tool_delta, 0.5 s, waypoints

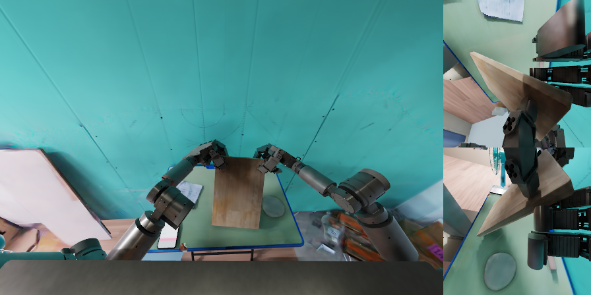R 150 468 402, -71 67 -20, -15 -42 -90, 0, tips -63 -81 123, -64 -104 128, -32 -85 74, -5 -90 64. L 13 464 416, 67 67 -32, 3 41 91, 11, tips -60 96 114, -58 119 116, -26 117 109, -11 105 33. Base. Camera 704, 0 66 75, 100 0 0

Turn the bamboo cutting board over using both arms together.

R519407517501507532535t502511511i496492506m491461555r500500500 L528598522502511470524t501492510i497508505m489533517r500500499 B500500500
